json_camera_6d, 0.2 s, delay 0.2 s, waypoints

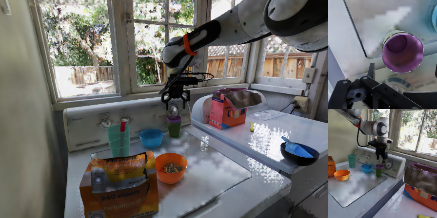R 60 3 832, 0 95 31, -98 6 -18, 88. Camera 396, -1 -96 -29
{"arm": {"position": [0.060, 0.003, 0.832], "rotation": [0.193, 0.305, -0.933, -0.981, 0.058, -0.184], "gripper": 0.088}}

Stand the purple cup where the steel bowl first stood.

{"arm": {"position": [0.053, 0.013, 0.829], "rotation": [0.197, 0.275, -0.941, -0.980, 0.062, -0.187], "gripper": 0.088}}
